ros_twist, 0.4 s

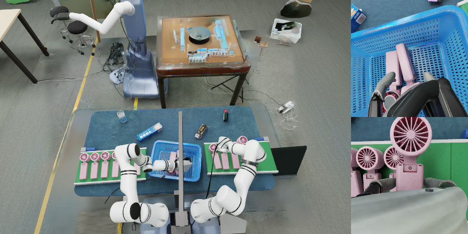R 355 -467 147, 39 9 -92, -3 -99 -11, 45, tips 0 92 126, -13 126 154, -14 79 84, -31 80 76, -48 86 70. L 341 -49 122, 53 5 -85, -32 -91 -26, 51, tips 16 85 131, 34 133 146, 27 79 92, 41 82 80, 57 89 63. Camera -125 12 1394, 54 -3 -84, -8 -100 -2

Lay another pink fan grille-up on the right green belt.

right_twist: {linear: {x: -0.017, y: -0.053, z: -0.143}, angular: {x: -0.22, y: -0.08, z: -0.02}}
right_gripper: {position: 0.000}
right_thumb: {thumb_x: 0.000, thumb_y: 0.000, thumb_z: 0.000}
right_index: {index_x: 0.000, index_y: 0.000, index_z: 0.000}
right_middle: {middle_x: 0.000, middle_y: 0.000, middle_z: 0.000}
right_ring: {ring_x: 0.000, ring_y: 0.000, ring_z: 0.000}
right_little: {little_x: 0.000, little_y: 0.000, little_z: 0.000}
left_twist: {linear: {x: 0.015, y: 0.034, z: -0.032}, angular: {x: 0.10, y: 0.79, z: 0.63}}
left_gripper: {position: 0.048}
left_thumb: {thumb_x: 0.000, thumb_y: 0.000, thumb_z: 0.000}
left_index: {index_x: 0.000, index_y: 0.000, index_z: 0.000}
left_middle: {middle_x: 0.000, middle_y: 0.000, middle_z: 0.000}
left_ring: {ring_x: 0.000, ring_y: 0.000, ring_z: 0.000}
left_little: {little_x: 0.000, little_y: 0.000, little_z: 0.000}
